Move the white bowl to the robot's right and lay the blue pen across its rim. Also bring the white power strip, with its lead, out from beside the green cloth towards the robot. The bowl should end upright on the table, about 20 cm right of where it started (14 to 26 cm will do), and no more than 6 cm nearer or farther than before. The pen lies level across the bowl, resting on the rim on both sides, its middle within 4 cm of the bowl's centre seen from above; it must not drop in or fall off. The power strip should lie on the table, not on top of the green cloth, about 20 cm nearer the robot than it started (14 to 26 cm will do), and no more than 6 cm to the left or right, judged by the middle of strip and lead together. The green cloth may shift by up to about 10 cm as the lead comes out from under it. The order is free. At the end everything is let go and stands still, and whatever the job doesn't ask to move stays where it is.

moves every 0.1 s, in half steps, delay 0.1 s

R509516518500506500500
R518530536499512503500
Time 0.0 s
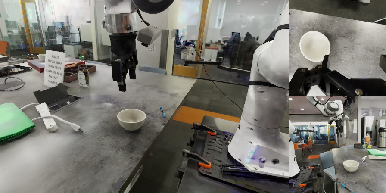C523 R488550386510599511472514405088e593439370

R534556566499524503500
R545576592499534506500
R555588607499542506500
R560592614500548507500
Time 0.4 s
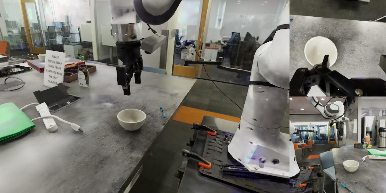C523 R493557395510599509462512408088e593439371

R557588611500552507500
R555584607501554509500
R551578601501554509500
R549574597502554506500
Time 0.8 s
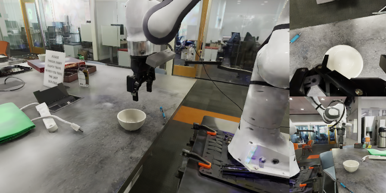C523 R503572413508600505437509423088e589440375

R548570593502554506500
R544568590502556506500
R544566590500556507500
R544566590500556507500
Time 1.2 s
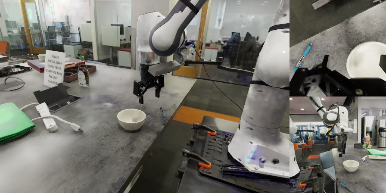C523 R509581424506600503420507441088e585440380

R545568595500554507500
R546570597500556507500
R550576603499554506500
R553580611499554506500
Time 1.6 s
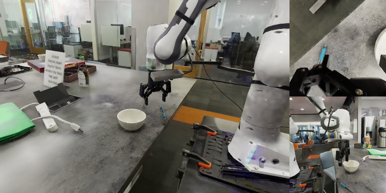C523 R517591438503600502407504464088e580442388

R550582610497548507500
R543584610499544506500
R530584590498528504500
R520582571499514503500
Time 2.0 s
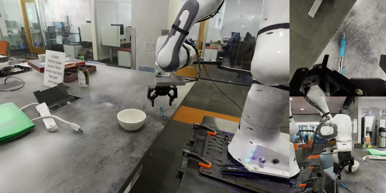C523 R526602453501600500401501488088e574447399

R507568548
R499552532
R494538520
R492528517
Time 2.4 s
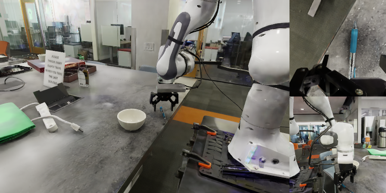C523 R529612459501600500400501492088e568453408

R493516514
R493510512
R493504512
R494502509
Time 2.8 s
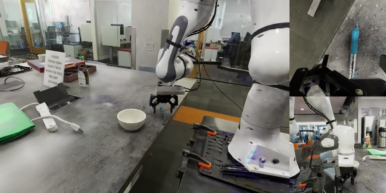C523 R528614459501600500400501492088e566454410

R494500509
R494500509
R495502508
R497502507
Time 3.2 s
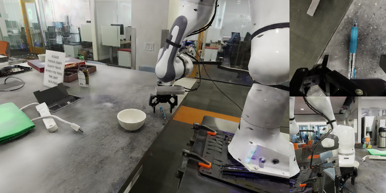C523 R528614460500600500400500492088e566454410

R499502503
hold
hold
hold
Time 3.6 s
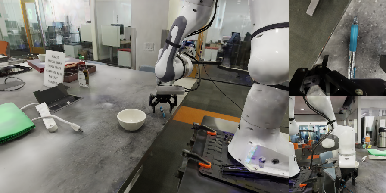C523 R528614461500600500400500492088e566455410

hold
R500498500500500500460
R500498500500500500460
R500498500500500500460
R500498500500500500460
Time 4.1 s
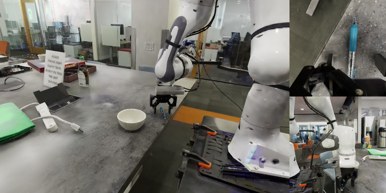C523 R528614461500600500400500492071e566455410

R502496499499500498460
R503500493499500498460
R503504491499500498460
R506500487498500497463e501496494
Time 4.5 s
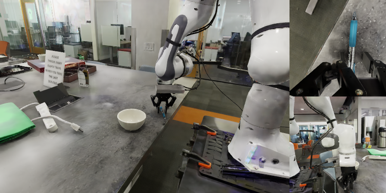C523 R528613462499600501400499492028e567454410

R500500500500500500500
R500500500500500500510
R500500500500500500516
R501500502500500500519
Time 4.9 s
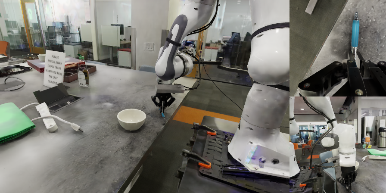C523 R528612462499600501400499492018e567454410

R501500502500500500509
hold
hold
hold
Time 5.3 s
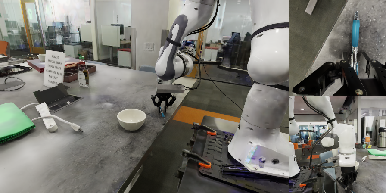C523 R528612462499600501400499493028e567454410

hold
R500502500499498498488
R500504500498498497488
R502504499498498497475
R502502499498498497484
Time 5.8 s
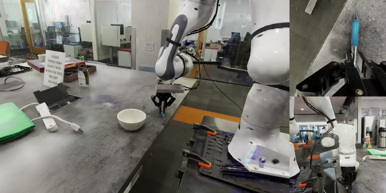C523 R527612463499600501400499492015e567454410

R503502498498498497486
R502502496498498497489
R504502495498498497489
R504502495498500497489
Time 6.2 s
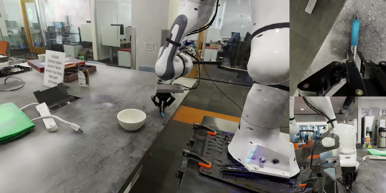C523 R527612463499600501400499492012e567454410

R504502495
R505502497
R503504498
R503504498
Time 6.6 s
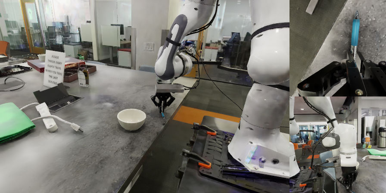C523 R527612463500600500400500491011e567454410

R503504498
R503502498
R503502498
R502502496
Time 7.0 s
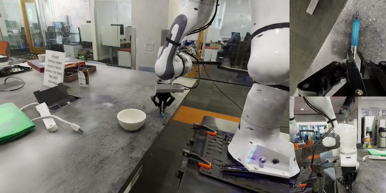C523 R527612463500600500400500491011e567454410

R501502497
R501502497
R501502497
hold
R497482492
R492460488
R476428470
R457396456
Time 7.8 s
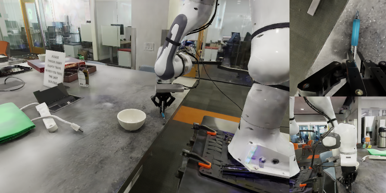C523 R527611461502600499400501492011e568453408

R432388432
R417392413
R411408396
R410424387
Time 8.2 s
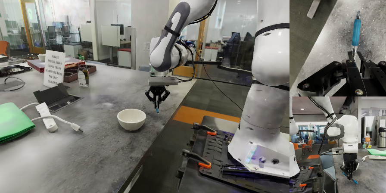C523 R515599451502600499400502492009e570448399

R412434390502500503491
R416438397502500503491
R427450414502500503491
R434460428
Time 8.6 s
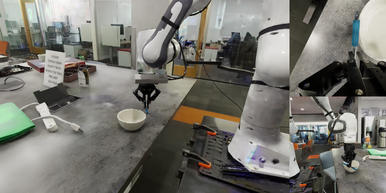C523 R504594437502600499400502492009e571446392

R451482451
R463504469
R476512485
R481518493
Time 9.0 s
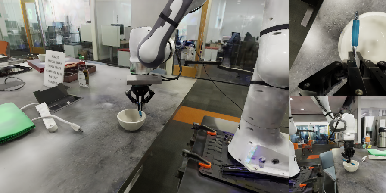C523 R498593428503600499400503492009e570446390

R481518500
R478514502503500508491
R478506502503500508491
R478500502503500508492
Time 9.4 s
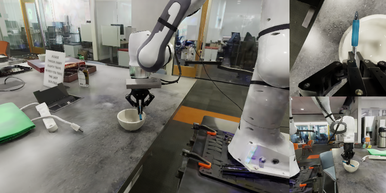C523 R498597427503600499400503492008e568447391

R479494504503500508492
R479492504503500508492
R481492503503500508492
R481492503503500508491
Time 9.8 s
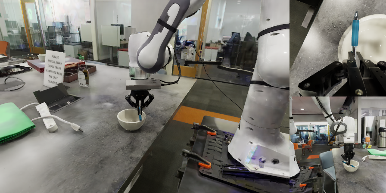C523 R497597428503600499400503492009e567447391

R484492501
R490494499
R496496500
hold
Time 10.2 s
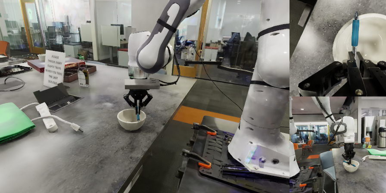C523 R495596427500600500400500492009e567447391

hold
hold
hold
hold
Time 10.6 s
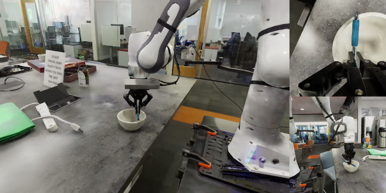C523 R495596428500600500400500492009e567447391

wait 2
R502500496
R501500494
R501500494500498500515
R501500494500498500515
R502500496500500500515
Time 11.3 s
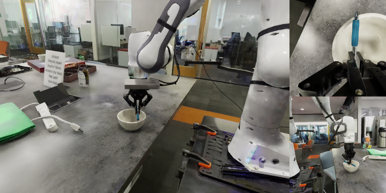C523 R495596427500600500400500492017e567447391

R503500498500500500506
R503500498
R503500498
R503500498
R503500498
R503500498
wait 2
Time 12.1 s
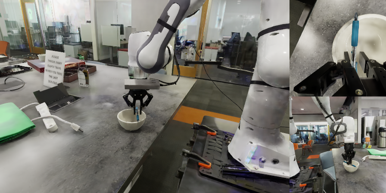C523 R495596427500600500400500492024e567447391

R502470499500500500507
R500440500500500500507
R460428493501500490520
R423426483500498481515
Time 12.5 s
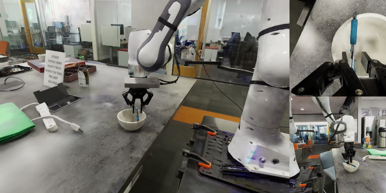C523 R494592428500600501400500492033e568446390

R385460477501498473522
R363498477503498467512
R379534486502498470514
R400558496501500473508
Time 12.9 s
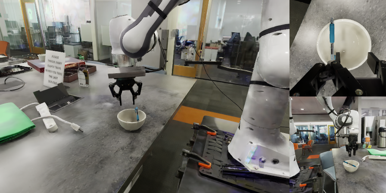C523 R479584422511599502401511490055e564448389

R436556508501500480505
R462540515500502486500
R479522516501502490500
R490508514502500492500
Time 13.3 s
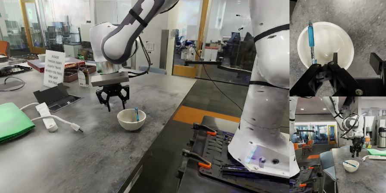C523 R472591422516599501402516490060e554454392

R494502513503500493500
R496504512503500493500
R495506508
R496508505
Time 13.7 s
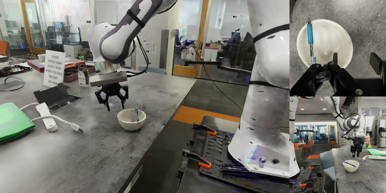C523 R472590423518598502402519490060e552455393

R497508502
R498504501
hold
hold
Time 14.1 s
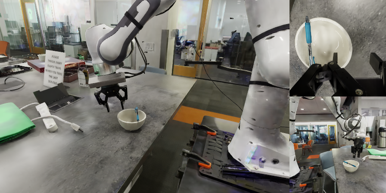C523 R471591423520598502402520490060e551456394

R502496499
R502496499
R502496499
R502496499
R502496499
R502496499
R502496499
R502496499
R502496499
R504498500
R504498500
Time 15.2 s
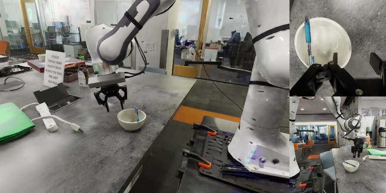C523 R471591423519598502402520490060e551456394

R504500500
R503500498
R503500498
R507520500500502500500
R510540501
R511560502
